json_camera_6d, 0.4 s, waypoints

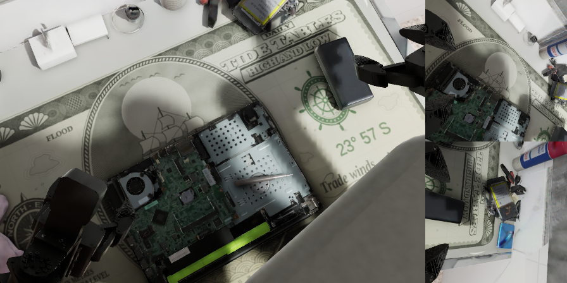R 279 -169 794, -37 -42 83, 86 -49 14, 92. L -169 78 720, 14 -36 92, 88 46 5, 68. Camera 870, 0 -25 -97
{"right": {"position": [0.279, -0.169, 0.794], "rotation": [-0.349, -0.764, -0.543, 0.861, -0.490, 0.137], "gripper": 0.092}, "left": {"position": [-0.169, 0.078, 0.720], "rotation": [0.447, -0.810, -0.379, 0.884, 0.465, 0.050], "gripper": 0.068}}

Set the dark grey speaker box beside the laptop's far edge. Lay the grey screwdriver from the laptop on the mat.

{"right": {"position": [0.269, -0.157, 0.838], "rotation": [-0.319, -0.832, -0.454, 0.904, -0.412, 0.120], "gripper": 0.092}, "left": {"position": [-0.053, 0.065, 0.757], "rotation": [0.760, -0.603, -0.244, 0.612, 0.790, -0.047], "gripper": 0.048}}
